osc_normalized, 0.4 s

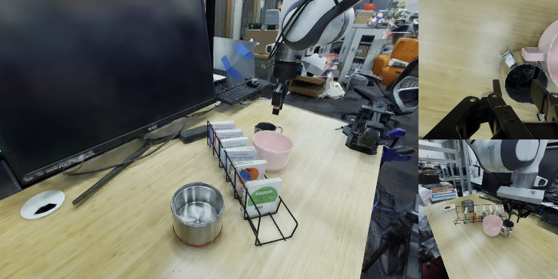R 629 -129 149, 0 -6 -100, -23 97 -6, 41. Camera 360 512 432, 57 -62 -54, -73 -69 3

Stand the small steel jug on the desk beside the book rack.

[0.034, -0.005, -0.060, -0.006, 0.014, 0.014, 0.08]
